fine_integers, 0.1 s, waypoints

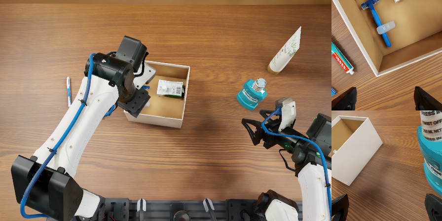R 263 -223 139, 66 58 -49, 45 -82 -36, 77. L 296 141 180, 12 -2 -99, -54 -84 -5, 60. Camera 31 37 927, 30 0 -95, 1 -100 0
26279,-22263,13867,-22919,-3327,-11456,7672,29631,14104,18035,-29891,8843,-1871,5960

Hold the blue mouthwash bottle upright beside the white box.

26696,-30270,10259,-20950,-6468,-15846,7716,27857,7035,22281,-27929,13629,-3311,6046
